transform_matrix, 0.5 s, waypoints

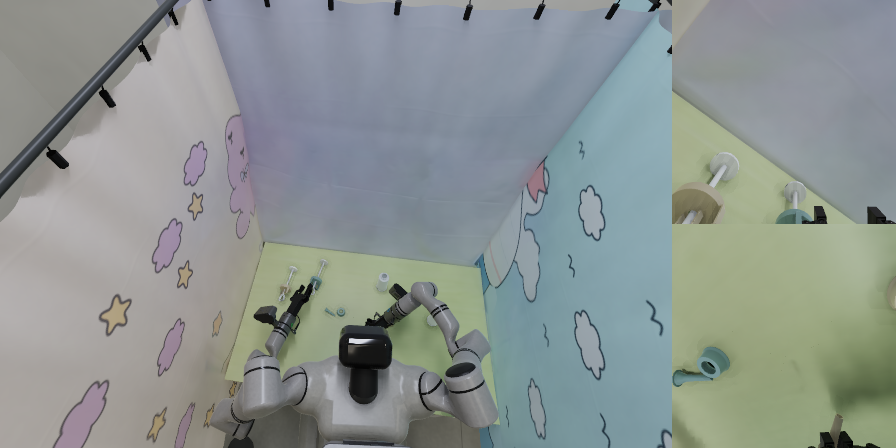R 227 -39 55, -27 56 -79, -58 -74 -33, 7. L 389 204 115, 92 -33 -21, -12 -75 65, 40. Camera -91 44 1321, 55 3 -84, 4 -100 -2
right matrix: 0.769 -0.581 -0.266 0.227 -0.368 -0.744 0.557 -0.039 -0.522 -0.331 -0.786 0.055; gripper: 0.007
left matrix: 0.378 -0.122 0.918 0.389 0.570 -0.750 -0.335 0.204 0.729 0.650 -0.214 0.115; gripper: 0.040

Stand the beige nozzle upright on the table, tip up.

right matrix: 0.996 0.014 0.092 0.277 -0.049 -0.756 0.652 -0.047 0.079 -0.654 -0.752 0.055; gripper: 0.000
left matrix: 0.384 -0.114 0.916 0.388 0.575 -0.747 -0.334 0.204 0.722 0.655 -0.222 0.115
